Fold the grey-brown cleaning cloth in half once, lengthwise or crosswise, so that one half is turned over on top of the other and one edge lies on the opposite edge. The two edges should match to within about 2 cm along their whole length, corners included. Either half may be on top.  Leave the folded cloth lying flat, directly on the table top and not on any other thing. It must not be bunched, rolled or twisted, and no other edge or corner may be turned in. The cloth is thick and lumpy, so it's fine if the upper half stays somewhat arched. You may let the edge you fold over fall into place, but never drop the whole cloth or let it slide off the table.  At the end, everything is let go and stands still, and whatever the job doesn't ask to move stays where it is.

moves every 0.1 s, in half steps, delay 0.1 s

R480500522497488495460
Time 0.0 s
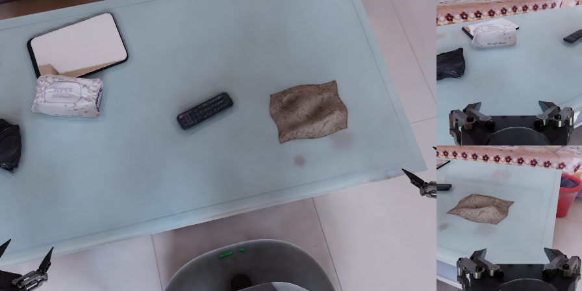C573 R618716311454556569583500555097e645682171 L397717260513560579599499484097e431675121

R460498543494474490460
R466496537496480491460e550444563
R466498537498480491460e545436565
R458500543495474488468
R460496541496476491481
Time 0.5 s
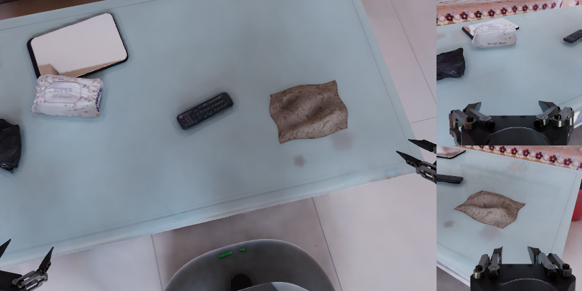C573 R610716319447561559573497568036e654673184 L397717260513560579599499484097e431675121

R460496543496476491494
R456500549495472488500e532458607
R460498543496478491500e524460591
R458498543496478491500
R454500548495472488500
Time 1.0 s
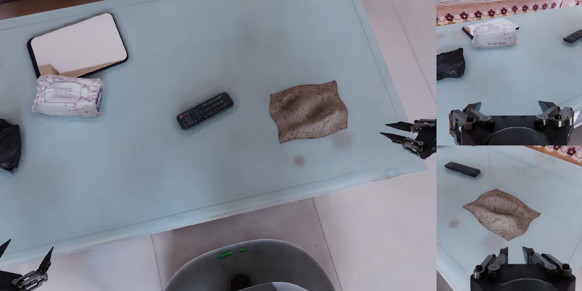C573 R601716329442569544557495582024e662665208 L397717260513560579599499484097e431675121

R458498543496476491500
R458498543496478493500
R454502548494474490500
R458500543498478493500
R456500542498478493500
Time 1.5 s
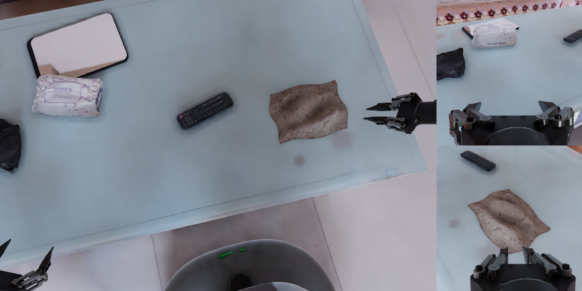C573 R590717339441575528537495593024e663664233 L397717260513560579599499484097e431675121

R455506546495474488500
R454500542496478491500
R452500541496476493500
R451506547496472491500
R456506540498478493500
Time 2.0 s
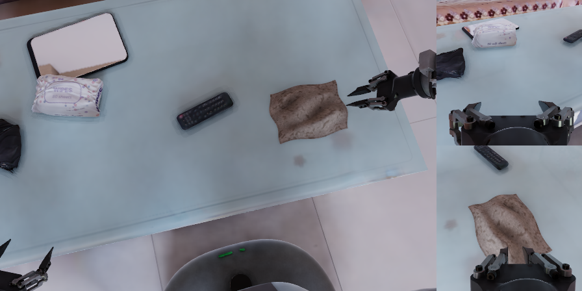C573 R580719348443581512516496599024e656664255 L397717260513560579599499484097e431675121

R456510536496478491500
R452516543495474488500
R452512535496478493500
R457518530496480493500e443470568
R463522530494480490500e440464565
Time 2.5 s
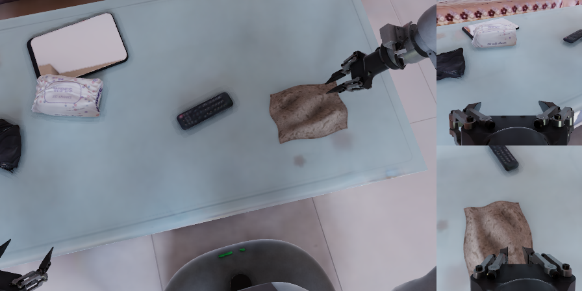C573 R569722357448585498495499600024e644662276 L397717260513560579599499484097e431675121

R464528526495480488500
R475520516496488493500
R481516510497490495500
R484520504497490495500e471478524
R485520502497490495500e472472520
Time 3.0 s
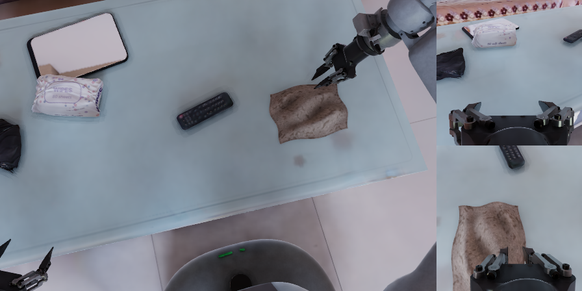C573 R563726361454588488481503598024e633657288 L397717260513560579599499484097e431675121

R493520502500492494500
R493516502499494496500
R493510502
R493510502499496498500e483480510
R496510501499494498500e481474510
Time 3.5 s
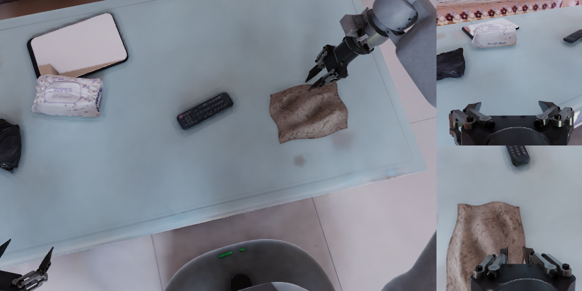C573 R560730361457589485476505597024e628654291 L397717260513560579599499484097e431675121

R499510502499496496500
R498512501499496498500
R495506503
Re491484502
Re496482501
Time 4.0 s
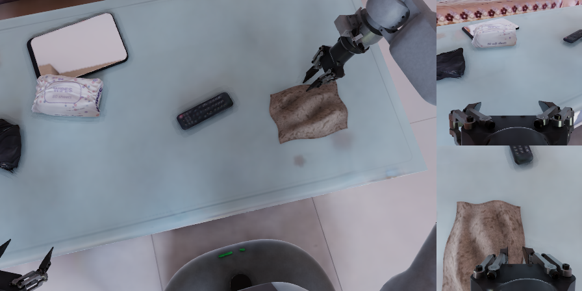C573 R559732361459590483472506596024e624651293 L397717260513560579599499484097e431675121

R504502501
hold
hold
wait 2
R499504502
R499506502
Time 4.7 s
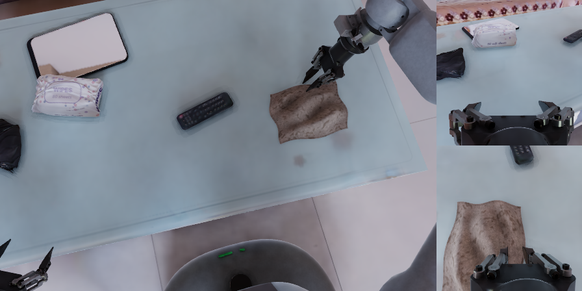C573 R559732362459590482472506596024e624649293 L397717260513560579599499484097e431675121

R499510502
R499508502e493482502
R499508502e491478502
R504510501
R502514501
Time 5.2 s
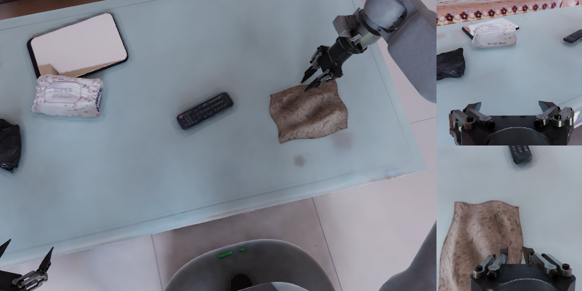C573 R559733362459590483472506596024e622647294 L397717260513560579599499484097e431675121

R500508500
R500508500
R499510502e491484502
R499512502e489480503
R504510501
